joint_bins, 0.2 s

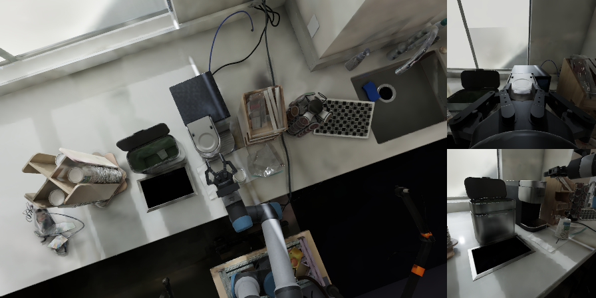R joints -193 -85 122 -208 -74 -2, 630 63 360, 99 5 -14, 5 -100 -1, 49. Camera 534 61 1531, 11 -4 -99, -35 -93 0

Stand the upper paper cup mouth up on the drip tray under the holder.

128 128 128 128 128 128 255
